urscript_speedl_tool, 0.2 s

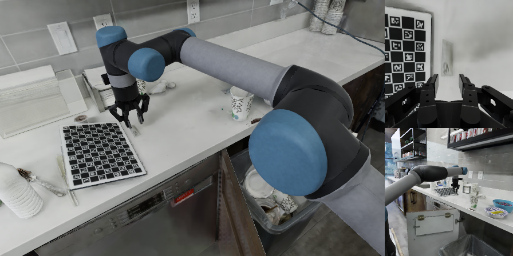R -220 461 599, -2 100 5, 84 -1 54, 33. Camera 524, -3 64 77, 100 5 0

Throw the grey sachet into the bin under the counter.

speedl(in_tool([0.002, 0.001, 0.002, 0.00, 0.00, 0.00]), a=5)
rq_move(155)
